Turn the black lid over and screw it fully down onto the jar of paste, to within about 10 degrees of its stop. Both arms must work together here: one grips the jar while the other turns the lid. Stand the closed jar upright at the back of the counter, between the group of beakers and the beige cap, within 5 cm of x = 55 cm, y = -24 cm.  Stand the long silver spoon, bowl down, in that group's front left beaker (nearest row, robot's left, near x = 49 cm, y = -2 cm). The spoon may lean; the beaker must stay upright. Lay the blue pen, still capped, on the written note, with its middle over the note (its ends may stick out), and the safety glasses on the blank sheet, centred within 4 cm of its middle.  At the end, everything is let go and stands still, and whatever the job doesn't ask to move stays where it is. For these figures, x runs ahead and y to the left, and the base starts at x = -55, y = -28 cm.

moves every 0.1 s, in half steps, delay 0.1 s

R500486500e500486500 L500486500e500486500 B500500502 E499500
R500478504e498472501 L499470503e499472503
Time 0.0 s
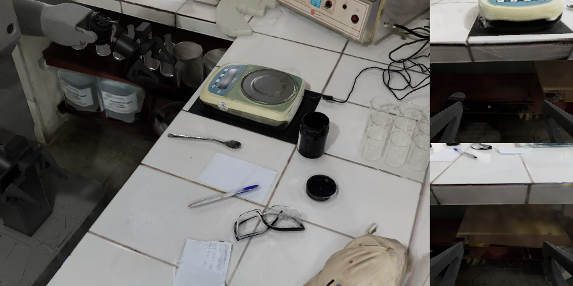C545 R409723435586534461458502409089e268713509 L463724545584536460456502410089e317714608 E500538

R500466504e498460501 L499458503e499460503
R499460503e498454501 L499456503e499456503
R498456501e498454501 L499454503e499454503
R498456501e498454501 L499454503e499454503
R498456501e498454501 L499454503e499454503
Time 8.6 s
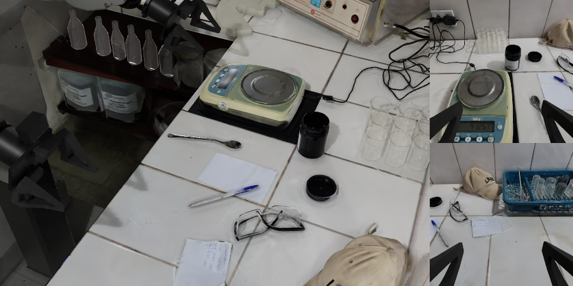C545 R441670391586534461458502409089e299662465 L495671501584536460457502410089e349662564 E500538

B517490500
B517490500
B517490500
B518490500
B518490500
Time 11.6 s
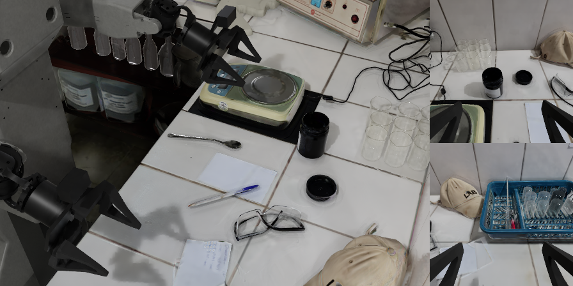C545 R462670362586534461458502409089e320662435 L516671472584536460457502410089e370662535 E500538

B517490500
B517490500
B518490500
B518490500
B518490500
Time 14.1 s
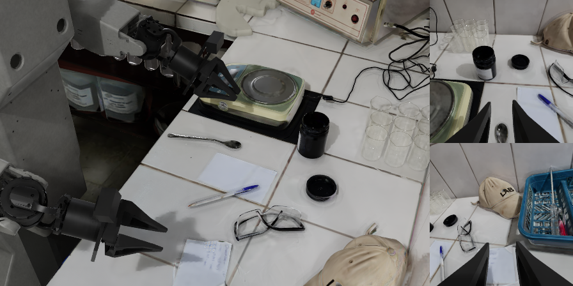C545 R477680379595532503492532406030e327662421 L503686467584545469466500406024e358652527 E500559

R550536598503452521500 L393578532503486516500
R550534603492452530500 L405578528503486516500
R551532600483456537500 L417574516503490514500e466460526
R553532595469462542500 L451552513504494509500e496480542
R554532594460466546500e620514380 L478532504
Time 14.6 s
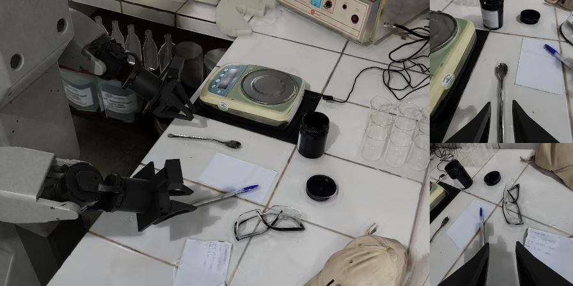C545 R487692406574558534520528406030e339667401 L481705472580556478475498403024e345642529 E500559

R545546587448474554500e689448184 L497510508
R537532567457480541500e673440205
R534558575437478557500e770398180 Le517500530
R526582576429478565500e798388216 Le519500535
R519604580421478571500e823376250 L501496497
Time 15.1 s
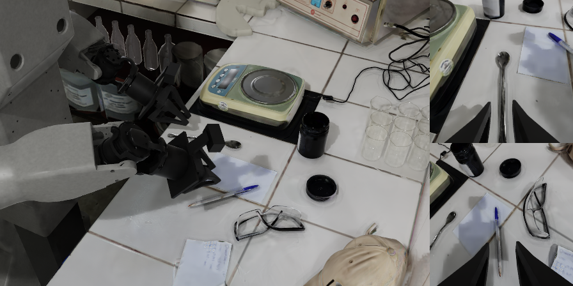C545 R497690421566567534525523406030e356667381 L480707473580556479475499403024e346641534 E500559

R504616558422482569500e802372271 L505496502
R492622530425484565500e782368288 L503496501
R485620501425486561500e750374305 Le511498519
R478616477427488555500e720380326 Le511498519
R475606463433490550500e691388348 L498498496
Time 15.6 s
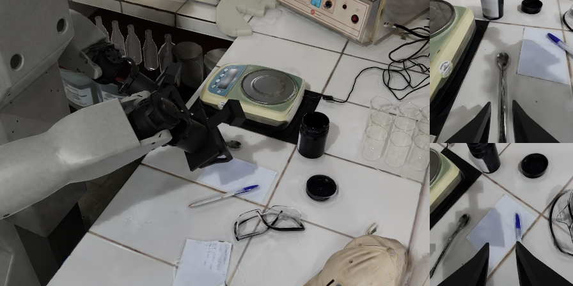C545 R502693435556576533529520406030e375663368 L481707474580556479475500403024e348642537 E500559

R473596449439494543500e661398369
R477580440444496536500e634410391
R482564435454498529500e606422411
R488546439463498520500e579438433
R497526448473500513500e552454452
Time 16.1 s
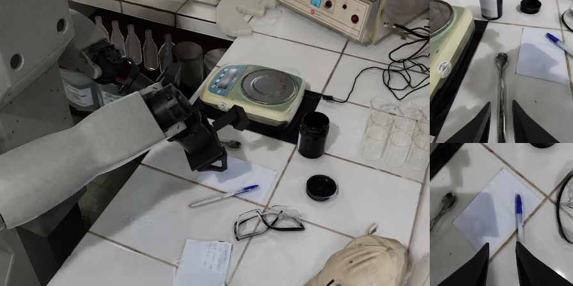C545 R498704434541589518530505405030e390655356 L481707474580556479475500403024e348642538 E500559

R507506463485500505500e530472474
R512492483
R504494494
hold
hold
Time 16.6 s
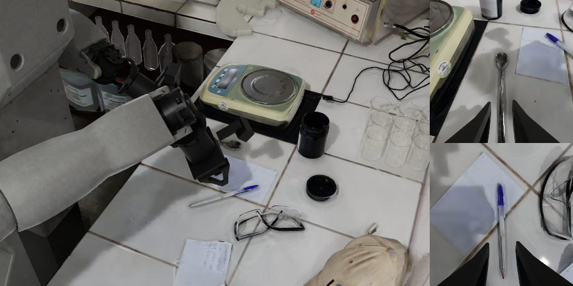C545 R499705428539591511529499404030e396651351 L481707474580556479475500403024e349642538 E500559

hold
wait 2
R500510500 L503510501500498500500
R500522500500498500500 L506522499
R500538500500496500500e527472478 L508542498
R505548497499496498500e538466473 L513552498
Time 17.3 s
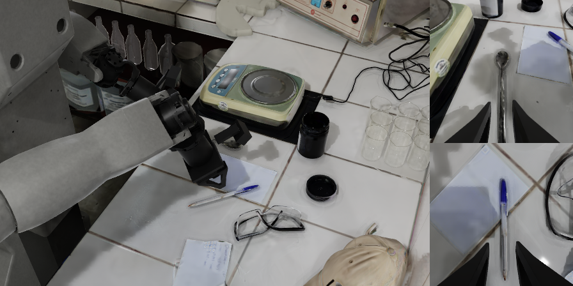C545 R496711430538592513532500405030e397650350 L482711474581555480476500403024e350643537 E500559

R516538488 L509550500
R524524482498500496500 L506540499500498500500
R514514493e525478488 L503528501e516506506
R505510502e527476487 L503516501e514504511
R508500498499500498470 L501508497500502500476
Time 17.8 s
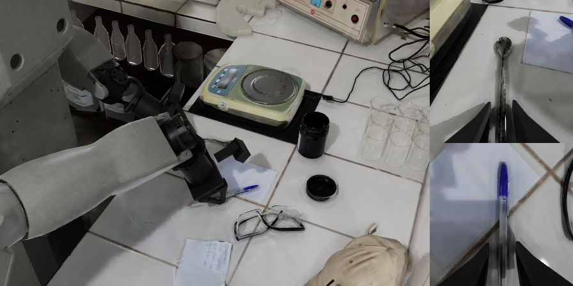C545 R497720428538592513534499406030e402645347 L484719473582554481478500402024e353647536 E500559

R508496498499502498470 L499506503501502502476
R505496502501502497485 L496506500500502504491
R503494505502500499492 L495508503500500504493
R503494505502500499492 L495508503500500504493
R504496503500500500492 L495506503502500504493
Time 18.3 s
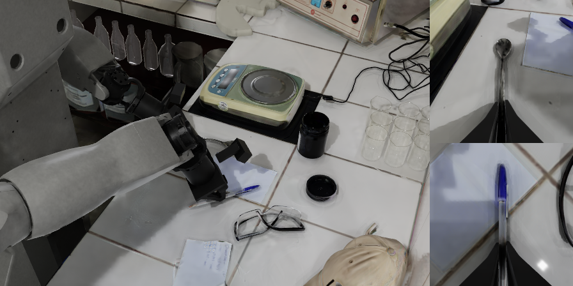C545 R499719428539591513533499406008e403643345 L484719473582554481477500403008e354647537 E500559

R501486502 L494498501
R502476504 L496488502
R497464488504494494492 L503462501
R498452472509488487492e496444437 L507438501
R493458426513472476492e476412396 L523406502497506490493
R499464387513456467492 L538386504499510485493e514486547
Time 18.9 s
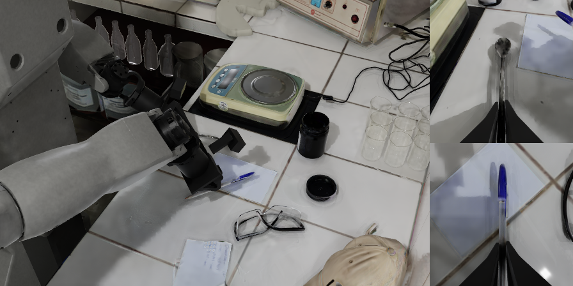C545 R495713429542587525544504410008e401637338 L484711472580556479475499403008e355645541 E500559

R494470363507440468492e440398389 L546384507504526471493
R486472351500428473492e442400404 L546388502503538461493
R477478356490416489492e466402421 L546400504508552452493
R472482354479410499492e489404436 L549406505514560447493e601462640
R479478359471412509492e516414455 L559410498519570442493e630462641
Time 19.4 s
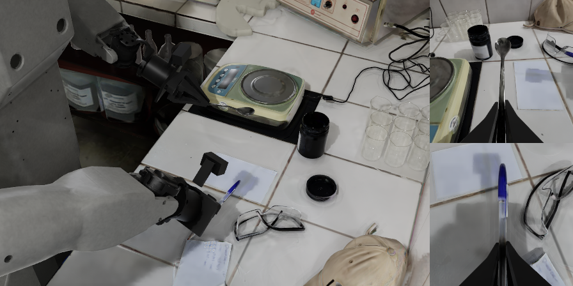C545 R492710406536580547581497442008e395620321 L494690473583536457451511414008e365642559 E500559

R483476364464418517492e534422468 L572408496523578438493e658460639
R493476390466440517492e532446483 L587408496532584433493e685454635
R502478421475462512492e523470493 L599404494541592429493e710448632
R511486468490488503492 L609400492552596428493e734436625
R503496501 L618398492562602426493e752422618
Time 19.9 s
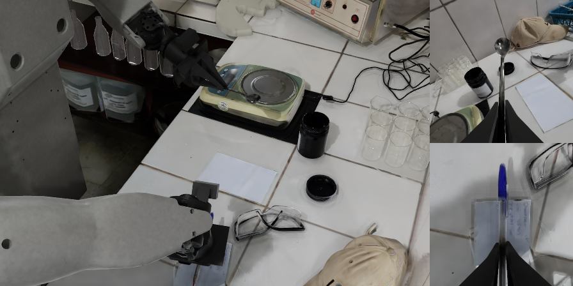C545 R490706385510592539598498479008e398611316 L502681473572523434431535437008e384637576 E500559

R491502509e483526511 L625400493573604425493e768404608
R494500505e478532510 L635400495585606423493e783386599
R494504505 L642410496594600423493e786376582
R486510502 L628420498585586432493e751384565
R501494497 L634428502592582433493e751378550
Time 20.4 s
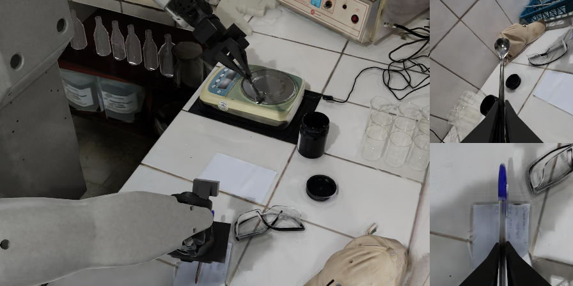C545 R489708387509591539598499481008e397615318 L514673471550526417428565477008e411630588 E500559

R511488495e484520508 L622436505582570440493e716386538
R505492497e483522511 L621446506582560445493e702392522
R490506503 L611454509576550450493e674402511
R479514503 L598464506570542457493e649418501
L595466508563534461493e623434492
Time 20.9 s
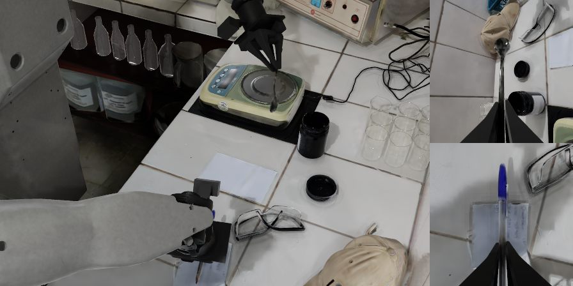C545 R488709388508592540598500481008e395617319 L531669472532551420449580531008e440618593 E500559

R512486497 L584470504555526467493e599454485
R513486496 L577474503552520470493e583470480
R504496498 L559478503540514476493e560482482
R497500499e494508505 L558478501539512475493e553492477
Re494508505 L556476497537510475493e549502472
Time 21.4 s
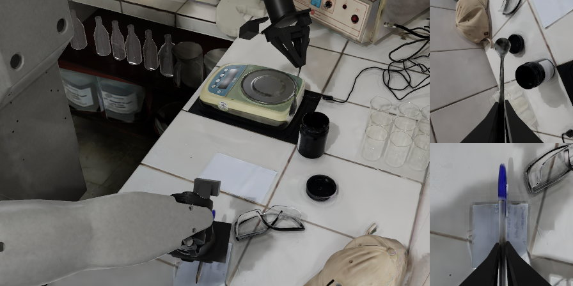C545 R490706387509592539598498481008e395618319 L542668473533570436467572561008e455612590 E500559

R497500504 L541476493525508483493
L539478490525506483493e533512473
R502496499 L542482491529504482493
R502496499 L543482488532504483493
L544480485530504483493
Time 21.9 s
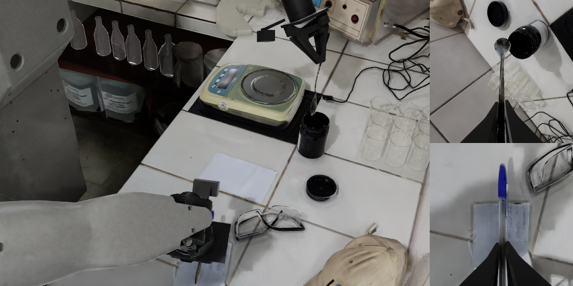C545 R490707387509591539598499480008e394619319 L553668475541581458477553581008e464615584 E500559

L549480487534502479493
R500496500 L546478485531500481493
R502496499 L545482483533500482493
L541482484530500483493
L548482484534496479493
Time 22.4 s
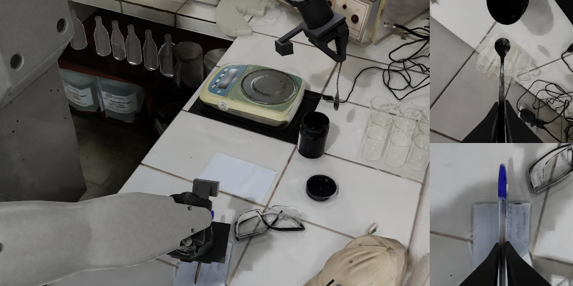C545 R490707387509591540598499480008e394619319 L564667476554583487480527594008e472622572 E500559

L536484487525496483493
L544484481532496483493
L531488487527498487493
L534486488523496487493
L532482489522496485493
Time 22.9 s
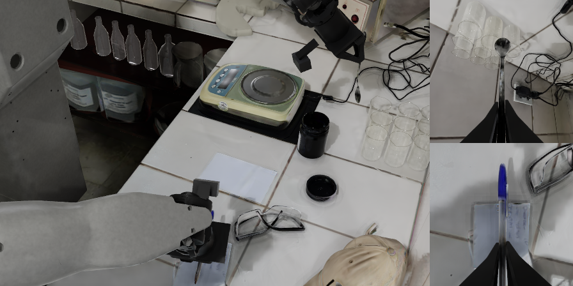C545 R490707387509591540598499480008e394619319 L573666476564576511476506597008e478628561 E500559

L519488489515498490493
L504492485
L499492489
L499492494
L500492496
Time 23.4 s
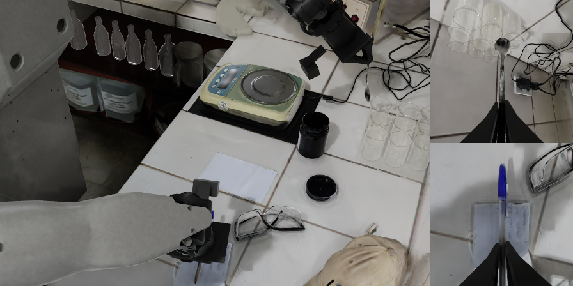C545 R490707387509591539598499480008e394619319 L575666474567572517474501597008e480630556 E500559

L500492496
L500492496
L500494496
L499494498
hold
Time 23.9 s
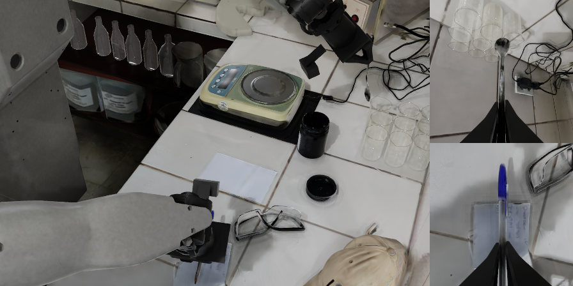C545 R490707387509591539598499480008e394619319 L575666474567572517475500597008e480630556 E500559

hold
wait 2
R502508499500492500492 L509502509
R505518496500486500492 L518506518
R510534493500480500492 L532516534503500496493
R512544497500474500492 L545524547502500495493
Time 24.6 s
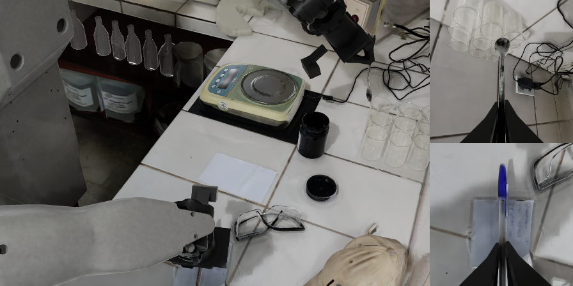C545 R489711386505591540599499489008e396620321 L578667476568571516477501597008e480629557 E500559

R513536500500482500492 L535540541502498495493
R511524504500490500492e510522522 L520556532503498496493
R506510504500496500518e498520514 L507566514501498497493
R501508506502500499518 L497574504502500499493
R493508503501500502515 L493568495
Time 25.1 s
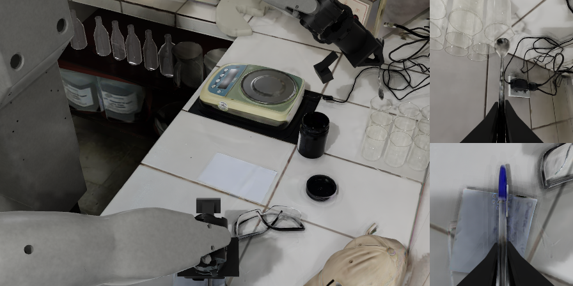C545 R492717385502592540600499498023e399623324 L586678484572567518476499597008e479630558 E500559

R495504503 L496560495500500500493
R501488502 L500542500
R502478504 L500532500
R515450513499504498500 L497520499500500500529
R531424518496508497500 L496512497499500498529
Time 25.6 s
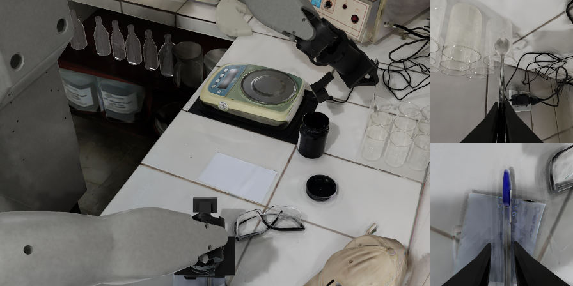C545 R491716387501592540600501497025e401623325 L586688484572567519476499597014e477633556 E500559

R566408535495514494540 L496508497500500500522
R589406550495518494540 L495506498
R600432574496518495540e571514546 L494500496
R607456588498518496521e583526566 L492494497
R609484596499520498508 L482474495498500501525
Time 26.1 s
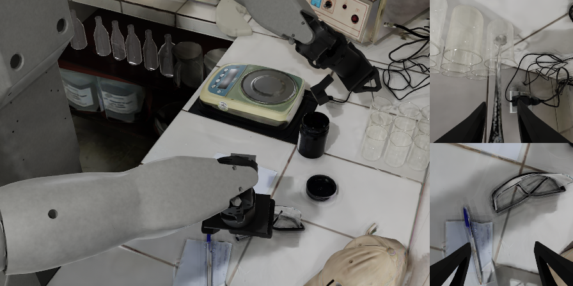C545 R513696397512593534598495480079e411622330 L586688483572566518476499597035e477633556 E500559

R603504597499520503500 L474454493498500501525
R613500596499520503500 L459440493491502500513
R626494599499522503500e605516620 L454428507487502495500
R629498602499522503500e605512634 L443448519478506495500
R595498576501516502500e576506601 L445476520477508498500
